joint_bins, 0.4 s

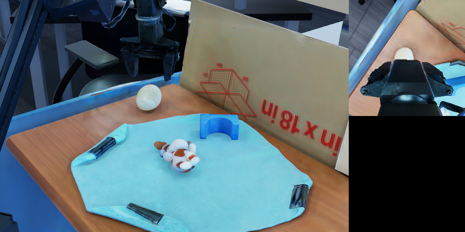R joints 37 48 -43 0 80 -2, 378 290 70, 7 4 -100, 63 -78 1, 51. Camera -37 -358 398, 51 72 -48, 81 -58 0

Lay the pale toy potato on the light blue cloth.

131 135 135 126 115 130 255
